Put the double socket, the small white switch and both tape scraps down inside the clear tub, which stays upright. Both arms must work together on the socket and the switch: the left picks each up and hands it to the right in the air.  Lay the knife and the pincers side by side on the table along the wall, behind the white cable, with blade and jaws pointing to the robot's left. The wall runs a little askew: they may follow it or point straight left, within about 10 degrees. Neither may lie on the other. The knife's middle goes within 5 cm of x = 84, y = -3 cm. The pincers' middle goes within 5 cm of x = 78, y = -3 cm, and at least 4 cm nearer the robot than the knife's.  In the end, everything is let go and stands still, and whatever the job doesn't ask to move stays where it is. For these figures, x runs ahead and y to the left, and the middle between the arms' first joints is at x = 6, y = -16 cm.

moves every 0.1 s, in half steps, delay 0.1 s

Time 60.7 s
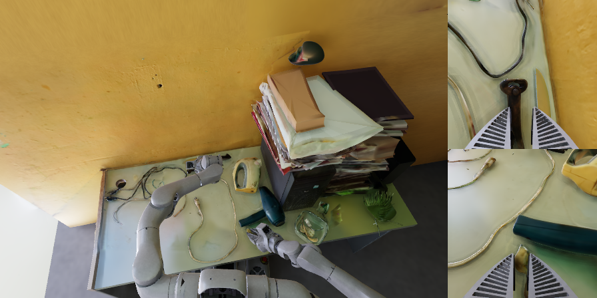C555 R531841357457576548576503565019e620760255 L458836453469585543493453588031e440735359

R499486502 L503494497
R500470503 L505486494
R520444511499506502490 L507470488
R540428514499512502490e485524483 L511456483
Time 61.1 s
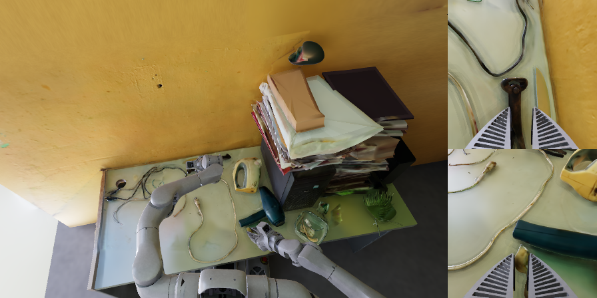C555 R532838358457576548576502565019e620760255 L459835452469585543493453588031e440735359

R574430514497520500490e479528465 L511438486
R603428519497528503490 L508426491
R622444514496530502490 L500428503
R630460505494530501490 L496438512
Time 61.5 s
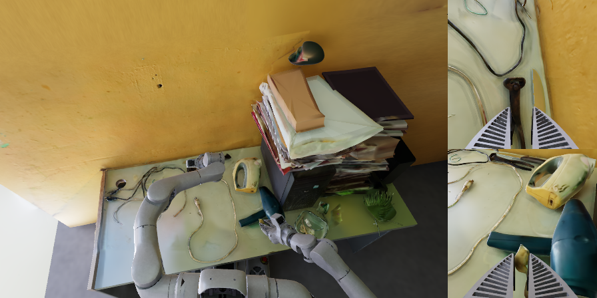C555 R549821363464576554585502553019e617763250 L461824448469585542493454588031e439725359

R632476502494530501490e497476459 L494460511
R635486502494530501490e502466460 L497474507
R634504500492530501490 L499490502
R636512504493528499490 L499496502
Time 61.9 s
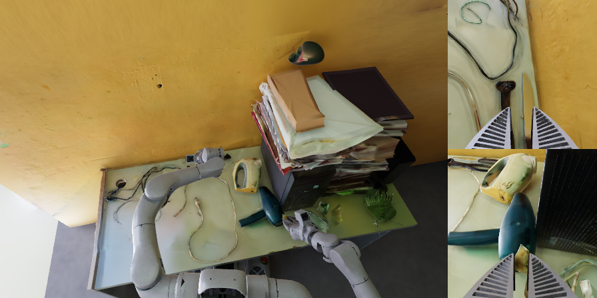C555 R577815366477578558594502534019e617760243 L460817450469585543492453588031e438719359

R617514508494524498490
R603516509495520496490e512466494
R569510510497514497490e515460494
R540512504498508499490
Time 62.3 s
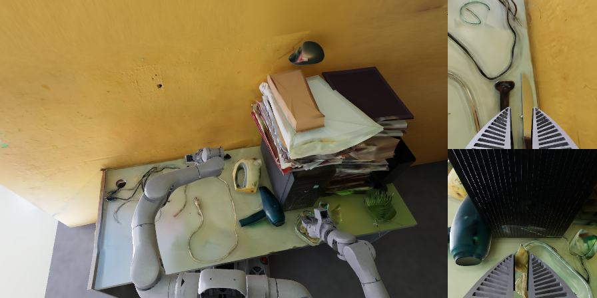C555 R600817367488580558598502519019e617758242 L460817450469585543492453588031e438719359

R516506503
R507500503
hold
hold
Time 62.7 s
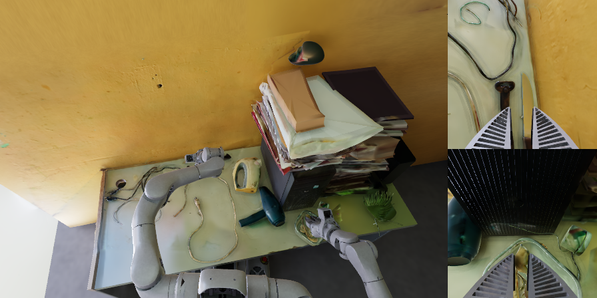C555 R603819368489581558599501516019e618755241 L460817450469585543493453588031e438719359

hold
R499516502
R499534502
R497552500
R499558502
R500546503
